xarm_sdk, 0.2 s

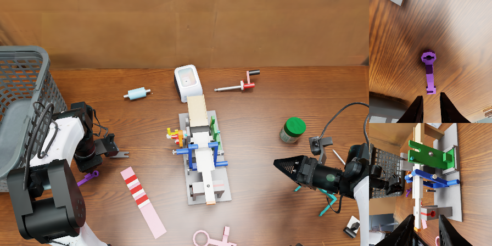R 249 -220 200, 47 75 -46, 3 -54 -84, 27. L 296 353 78, -17 23 -96, -83 -56 1, 17. Camera 20 36 866, 48 0 -88, -2 -100 -1
right.set_servo_cartesian([249.4, -219.7, 200.0, -118.7, -15.8, -23.7])
right.set_gripper_position(231)
left.set_servo_cartesian([295.7, 352.7, 77.7, 179.6, 16.5, -55.8])
left.set_gripper_position(149)

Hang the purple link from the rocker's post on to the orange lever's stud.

right.set_servo_cartesian([249.6, -219.7, 199.9, -118.6, -15.8, -23.7])
right.set_gripper_position(232)
left.set_servo_cartesian([292.8, 358.3, 58.0, 179.9, 16.8, -55.7])
left.set_gripper_position(290)
